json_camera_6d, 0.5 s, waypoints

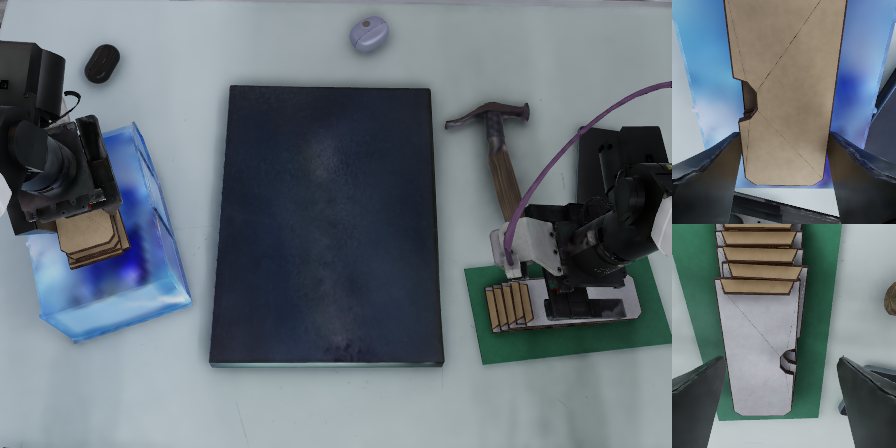R 286 67 853, -33 37 87, -10 -93 36, 83. L -294 -15 791, -13 7 99, 94 -30 14, 62. Camera 880, 0 -39 -92
{"right": {"position": [0.286, 0.067, 0.853], "rotation": [-0.940, -0.032, -0.339, -0.098, -0.928, 0.359], "gripper": 0.083}, "left": {"position": [-0.294, -0.015, 0.791], "rotation": [-0.311, -0.950, 0.030, 0.942, -0.304, 0.143], "gripper": 0.062}}

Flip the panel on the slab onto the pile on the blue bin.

{"right": {"position": [0.286, 0.086, 0.858], "rotation": [-0.938, -0.054, -0.342, -0.092, -0.913, 0.398], "gripper": 0.084}, "left": {"position": [-0.294, -0.014, 0.791], "rotation": [-0.322, -0.946, 0.027, 0.939, -0.315, 0.141], "gripper": 0.050}}
